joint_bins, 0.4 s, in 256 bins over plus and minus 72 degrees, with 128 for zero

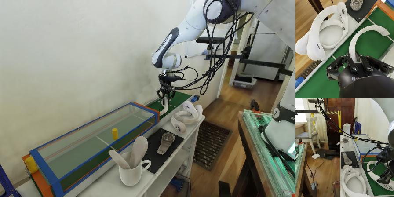R joints -26 53 -10 -89 23 120 16, 520 -297 76, -15 34 -93, 90 44 2, 29. Camera 318 571 514, 33 -85 -42, -93 -36 0

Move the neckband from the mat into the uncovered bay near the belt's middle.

128 128 128 128 128 128 128 156
